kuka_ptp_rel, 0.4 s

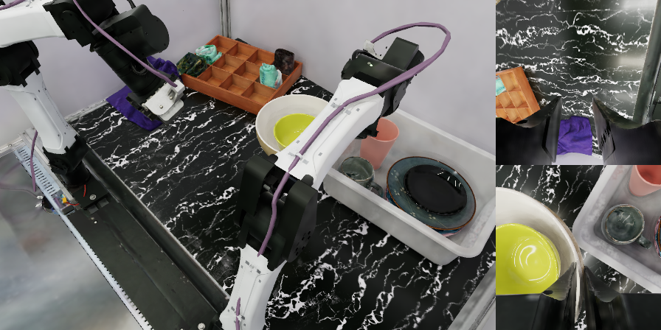R joints 7 110 119 -66 -27 -18, 427 -185 263, 43 50 -75, 59 -79 -19, 6. L joints -60 84 101 -78 -4 35, 179 60 296, 32 -39 -86, -94 0 -34, 33. Camera -109 -472 823, 45 48 -76, 73 -68 0

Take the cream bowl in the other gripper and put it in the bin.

R: PTP_REL {A1 -5.08, A2 2.00, A3 3.04, A4 2.37, A5 2.86, A6 5.47}
R: GRIP(0.0)
L: PTP_REL {A1 0.48, A2 -1.42, A3 -1.64, A4 -0.17, A5 0.11, A6 -0.02}
L: GRIP(32.4)
